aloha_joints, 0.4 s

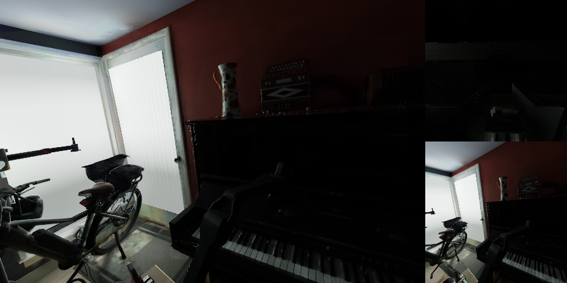R joints -10 130 122 -31 -17 -12, 619 -60 188, 78 15 -61, 18 -98 -2, 28. Camera -120 -323 630, 73 66 -20, 65 -75 -10
[-0.177, 2.265, 2.121, -0.542, -0.294, -0.212, 0.33]

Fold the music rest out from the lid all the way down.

[-0.169, 2.319, 2.120, -0.486, -0.282, -0.203, 0.00]
